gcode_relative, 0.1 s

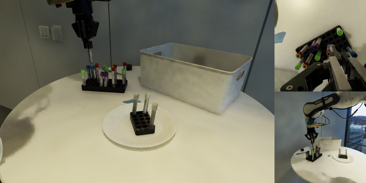R 551 107 185, -6 -12 -99, 23 96 -13, 16. Camera -57 -355 346, 83 34 -44, 39 -92 3

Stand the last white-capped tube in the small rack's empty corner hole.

G91 G1 X-6.4 Y-10.9 Z0.6 A0.4 B0.0 C0.0 S0.1
